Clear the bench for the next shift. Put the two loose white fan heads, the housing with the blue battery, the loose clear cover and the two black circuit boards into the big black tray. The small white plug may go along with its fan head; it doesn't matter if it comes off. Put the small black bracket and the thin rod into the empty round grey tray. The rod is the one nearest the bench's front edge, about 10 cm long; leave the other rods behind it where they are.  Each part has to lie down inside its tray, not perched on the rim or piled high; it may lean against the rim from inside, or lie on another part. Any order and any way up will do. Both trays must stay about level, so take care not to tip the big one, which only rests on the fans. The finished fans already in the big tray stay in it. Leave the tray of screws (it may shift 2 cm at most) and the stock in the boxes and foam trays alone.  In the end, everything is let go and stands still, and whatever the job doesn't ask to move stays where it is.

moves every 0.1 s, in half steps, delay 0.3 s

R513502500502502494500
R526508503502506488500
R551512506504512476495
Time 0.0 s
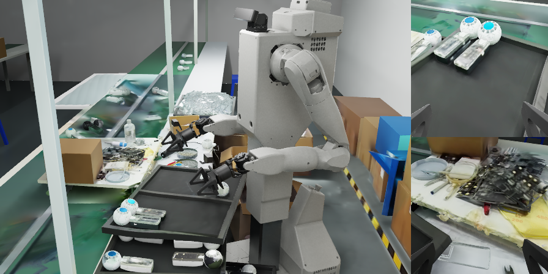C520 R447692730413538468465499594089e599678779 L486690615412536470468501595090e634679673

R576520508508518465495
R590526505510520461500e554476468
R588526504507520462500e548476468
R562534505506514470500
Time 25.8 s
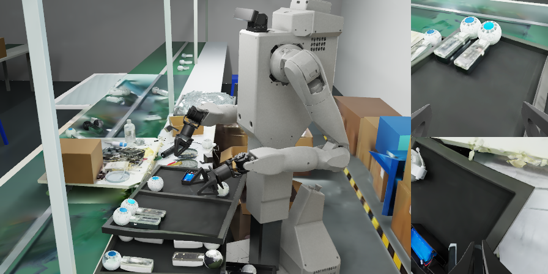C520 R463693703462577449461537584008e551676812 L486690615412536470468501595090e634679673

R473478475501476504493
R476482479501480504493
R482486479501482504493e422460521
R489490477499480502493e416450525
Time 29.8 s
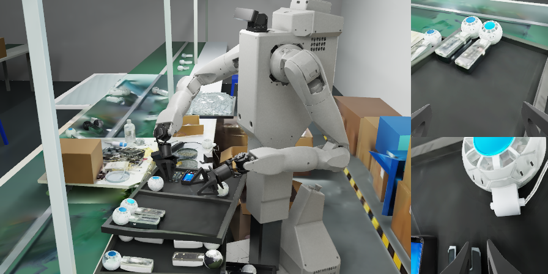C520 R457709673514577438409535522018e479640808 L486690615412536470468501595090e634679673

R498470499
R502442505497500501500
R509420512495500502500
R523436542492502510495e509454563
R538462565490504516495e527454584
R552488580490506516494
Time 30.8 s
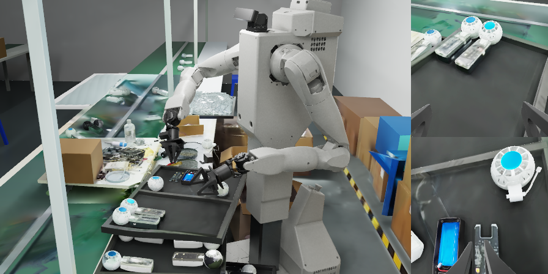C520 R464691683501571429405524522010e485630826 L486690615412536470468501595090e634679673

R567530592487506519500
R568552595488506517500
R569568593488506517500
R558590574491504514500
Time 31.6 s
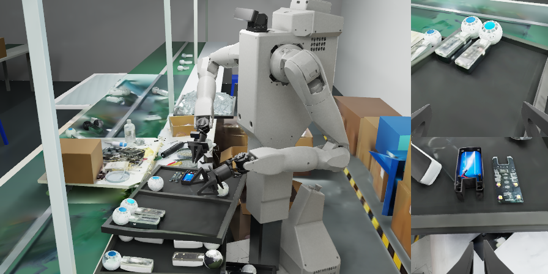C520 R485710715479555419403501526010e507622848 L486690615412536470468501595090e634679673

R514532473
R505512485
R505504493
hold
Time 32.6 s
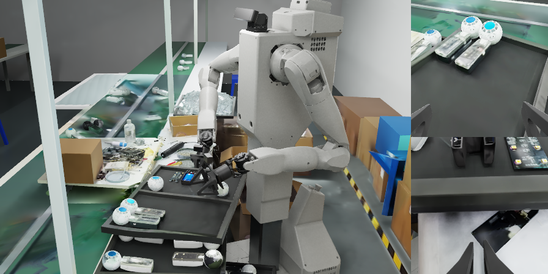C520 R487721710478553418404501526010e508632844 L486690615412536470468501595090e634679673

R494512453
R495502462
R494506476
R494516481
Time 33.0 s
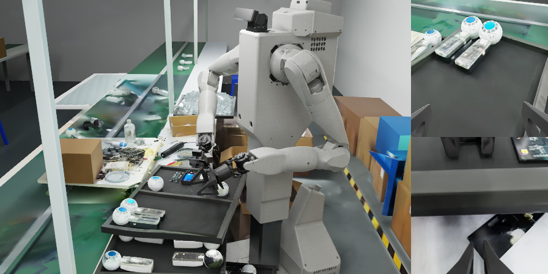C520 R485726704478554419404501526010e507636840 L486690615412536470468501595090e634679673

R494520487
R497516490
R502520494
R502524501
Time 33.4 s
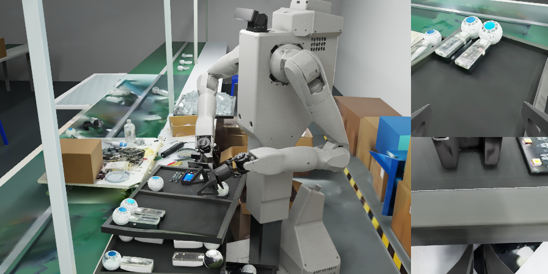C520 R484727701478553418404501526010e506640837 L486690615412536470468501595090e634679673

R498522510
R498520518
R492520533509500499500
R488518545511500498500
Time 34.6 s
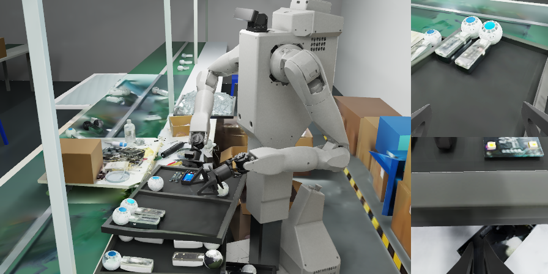C520 R477727710482566427403501525010e505635840 L486690615412536470468501595090e634679673

R502480524508514496508
R507468515503524497508
R516470510499536497517
R529484515498544493512
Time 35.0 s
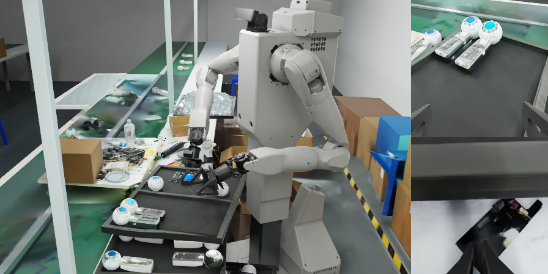C520 R476727715480574435405501530013e506632842 L486690615412536470468501595090e634679673

R536494517499548491518
R536494517501550492512
R532490512498550493518
R529488508498548493513e538540495
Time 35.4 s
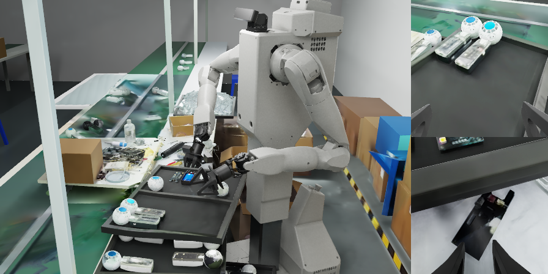C520 R478722719463574444418502557033e509632844 L486690615412536470468501595090e634679673

R532492501496540492514e539542493
R532496505498538493508
R535502504498530493509
R528500499498522495506
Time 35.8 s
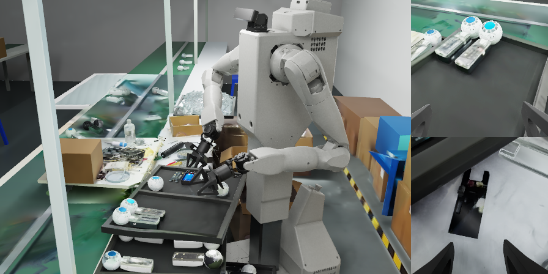C520 R479719722447575460441502581053e514636844 L486690615412536470468501595090e634679673

R513496498497516497500
R507496498499510497500e523518496
R507498498499506497500e524516498
R515504499499504496500
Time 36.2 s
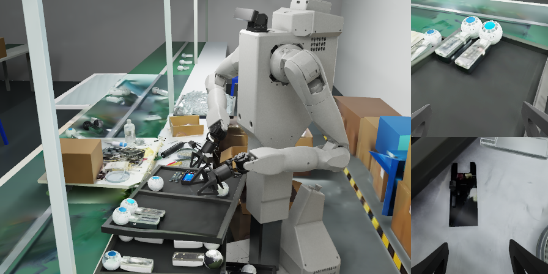C520 R483719724443576469456504590062e519641843 L486690615412536470468501595090e634679673

R521508501499504496500
R510502502
R507500498
R506500496e513510498
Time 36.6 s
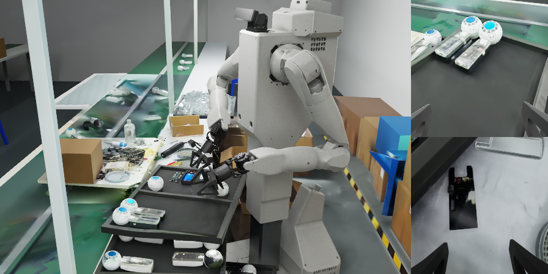C520 R483718724443577471460505592062e521643843 L486690615412536470468501595090e634679673

R505500498e513510498
R510504497
R509504499
hold
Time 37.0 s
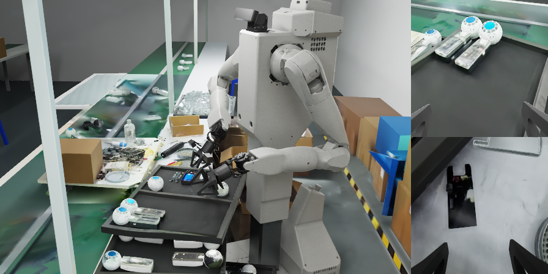C520 R483718724442576471461505592062e522644843 L486690615412536470468501595090e634679673

hold
hold
hold
hold
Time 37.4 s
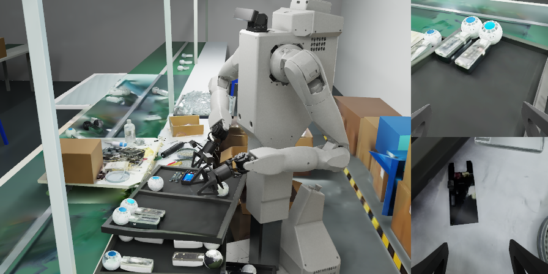C520 R484719724443577471461505592062e523644843 L486690615412536470468501595090e634679673

R492508487498498506500
R486520474497492509500
R484530462493490512500
R483534460493488512500e521538476
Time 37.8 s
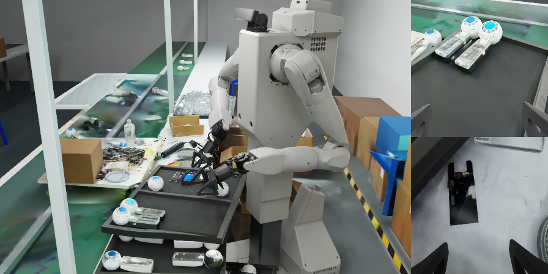C520 R484718723442576471460505592062e523645842 L486690615412536470468501595090e634679673

R482520472495494509500e523530483
R495510490
R502512494
R488510491
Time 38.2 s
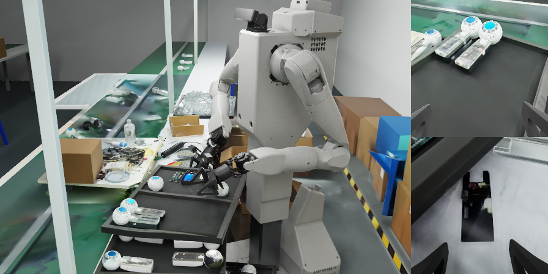C520 R479723716437569463454505588062e525650839 L486690615412536470468501595090e634679673

R482514491e517518489
R482518491e522522487
R493516491
R512524496
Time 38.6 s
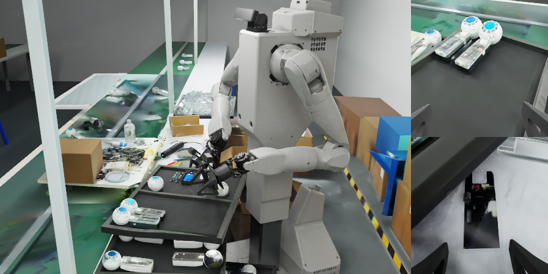C520 R478725715439570464453505588062e527653837 L486690615412536470468501595090e634679673

R506520500
R499516502e522510497
R500510500e522510497
R508510503
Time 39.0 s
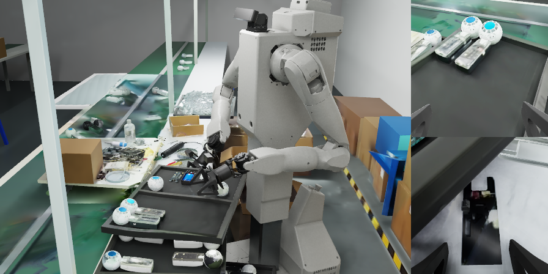C520 R477728714438570464454505588062e529656835 L486690615412536470468501595090e634679673

R510508502501498498460
R508508503501500498460
R506506502501500498460
R505508504501500498461
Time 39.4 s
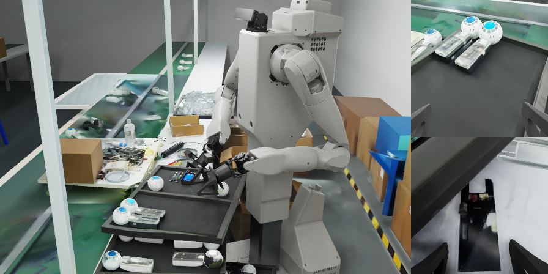C520 R476728713437569463454505588049e531657834 L486690615412536470468501595090e634679673

R506506502501500498461
R505506504501500498461
R503506503
R504506501
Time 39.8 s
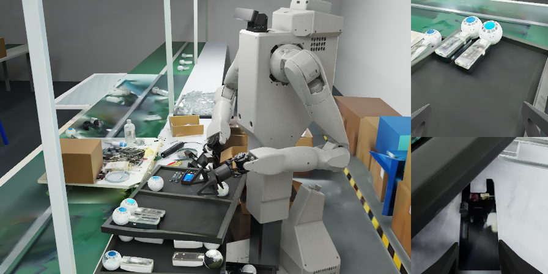C520 R476728713437568463454505588040e531656835 L486690615412536470468501595090e634679673

R504504501
R504504501
R504504501
R504504501
R504504501
R504504501
R502494505
R499486508
R492474527
R479460546e507460541
R463456574e506440555
R455458584500500506490
R466450577
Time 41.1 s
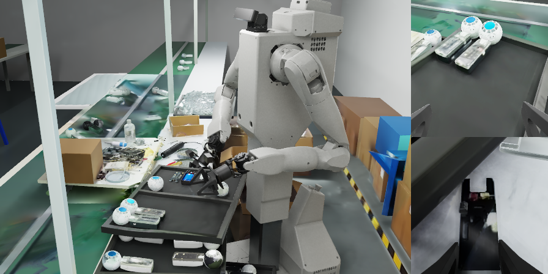C520 R478727717441571463453508588040e531652838 L486690615412536470468501595090e634679673

R465436568500500506490
R467414539497498508490
R474406520497498508490
R481406489498490506490e487458519
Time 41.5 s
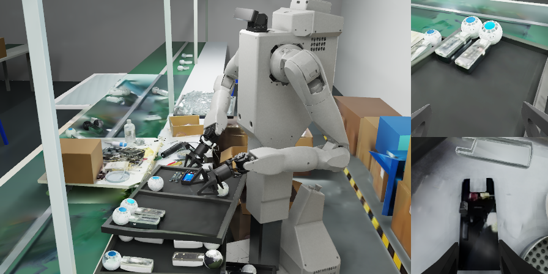C520 R473721733441572464454507589040e530639848 L486690615412536470468501595090e634679673

R480408467500482506490e486474510
R476416438501468504490
R476422413499456502490
R458424404497452508490
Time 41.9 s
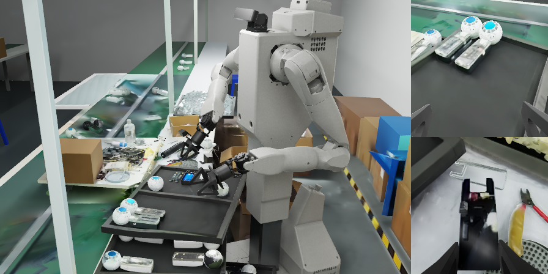C520 R468706735442572462450505586040e526629853 L486690615412536470468501595090e634679673

R452428402495454509490
R459444407497456508490
R465452413497458508490
R469456416497460508490
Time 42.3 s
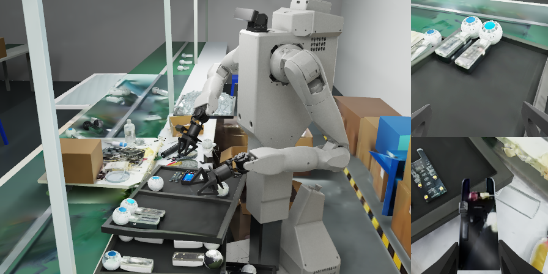C520 R468697719460574446424507565040e519631850 L486690615412536470468501595090e634679673

R467456420497462508490
R469468427497466508490
R473478433497468508490
R480500448497480508490
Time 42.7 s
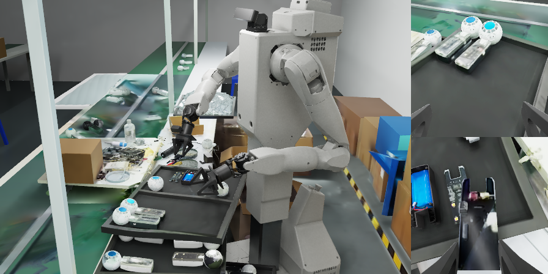C520 R466694705479575437409509541040e511638842 L486690615412536470468501595090e634679673

R484514462497490509490
R487526470495496507490
R491534473496496505490
R487522476495498507490e490510481
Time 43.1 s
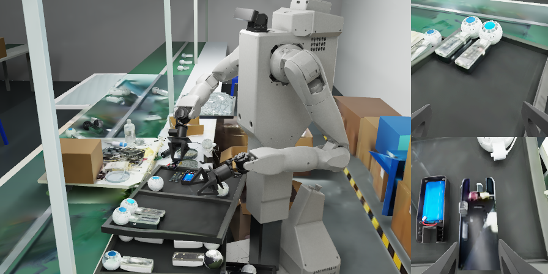C520 R464696696487575435404507527040e505642834 L486690615412536470468501595090e634679673

R493516483495500507490e491504490
R489500490497500508490
R486486493497500508490
R486482493497500508514
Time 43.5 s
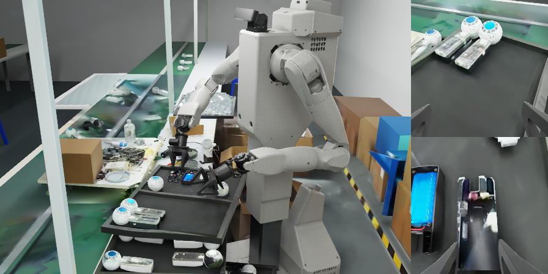C520 R467707694490575435404509525040e505645831 L486690615412536470468501595090e634679673

R486482493495500507511
R486480493495500507510
R486480493497498508500
R486480491497498508500
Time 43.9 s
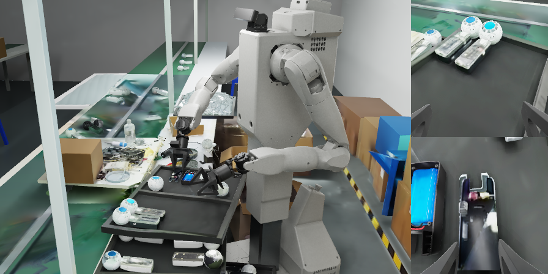C520 R466707694489575435404509525048e504645831 L486690615412536470468501595090e634679673

R486480491497500508500
R491486495
R493490495
R494494498
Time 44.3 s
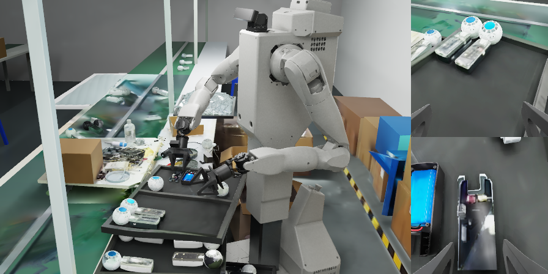C520 R466707694489575435404507525049e504645831 L486690615412536470468501595090e634679673

R496496499
hold
hold
hold
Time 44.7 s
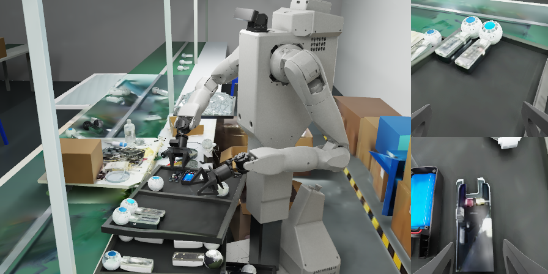C520 R465706693488574434403506525049e504645831 L486690615412536470468501595090e634679673

hold
R500488500
R497476501
R488464517506496502491
R477460534509492503491
R455472571518488509483
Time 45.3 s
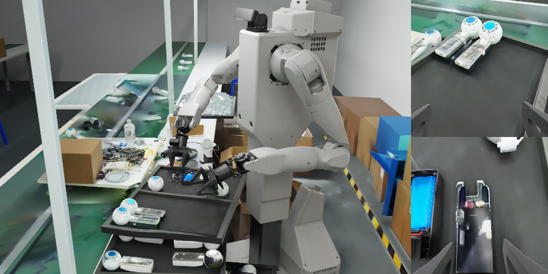C520 R465703692487573433403506525049e503644832 L486690615412536470468501595090e634679673

R438486595525486513489
R435512610531484515494
R439532616531484513500
R450552603528486512500
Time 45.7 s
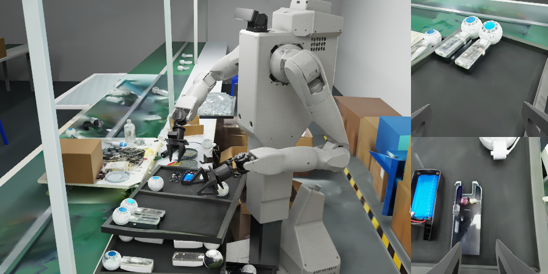C520 R459696702489579439401499516028e501636836 L486690615412536470468501595090e634679673

R457562591524488511500
R475566559515492505500
R486566533509496503500
R499550508
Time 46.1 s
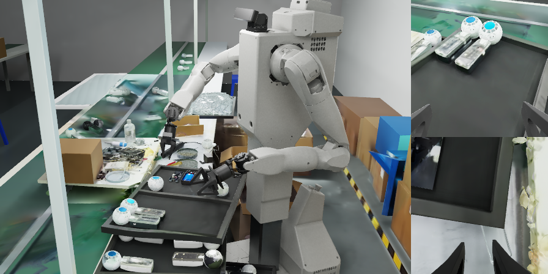C520 R448705723486588455401487504028e499627841 L486690615412536470468501595090e634679673

R511538493
R512520491
R510514497
R506510502
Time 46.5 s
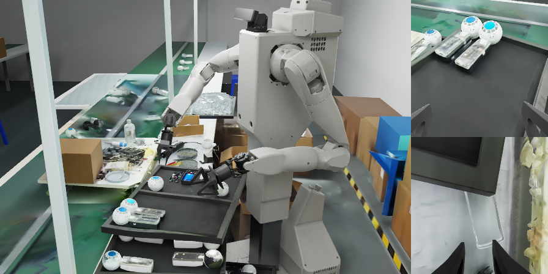C520 R445714727485589458401484502028e499627841 L486690615412536470468501595090e634679673

R506508502
R506508502
R506508502
R506506502
R504504499
hold
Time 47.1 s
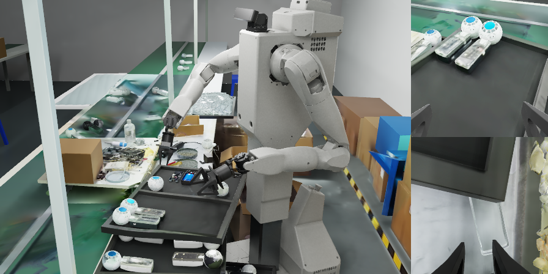C520 R446715726486589458401485502028e499628840 L486690615412536470468501595090e634679673

hold
hold
hold
R499508496500498500500
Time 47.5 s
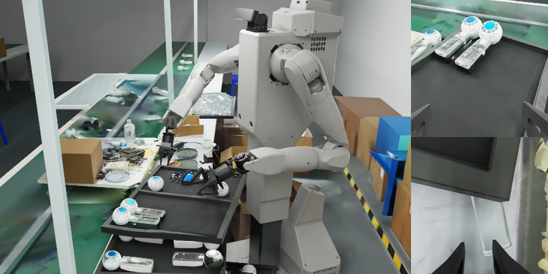C520 R447716726486590458401485502028e499629840 L486690615412536470468501595090e634679673

R500518489
R499534480501496498500
R500542470
R499536472
R498522476
R495516485
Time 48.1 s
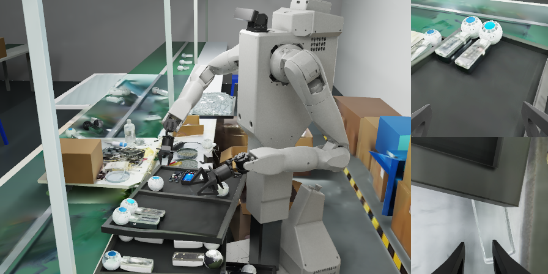C520 R447723724487590459401486500028e498632837 L486690615412536470468501595090e634679673

R493516489
R493516495
R498512495
R499510496
